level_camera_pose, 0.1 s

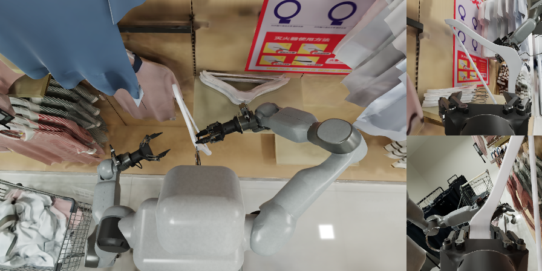R -37 1077 373, -93 26 -26, -8 55 83, 43. L -183 1179 399, 88 -15 44, 45 1 -89, 89. Camera 1312, -1 94 34, 100 1 0
R491769343407526474492555583043 L454795350588485544545501411089

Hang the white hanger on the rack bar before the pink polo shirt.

R491769343407526474492554583000 L468800346591479535536501407089
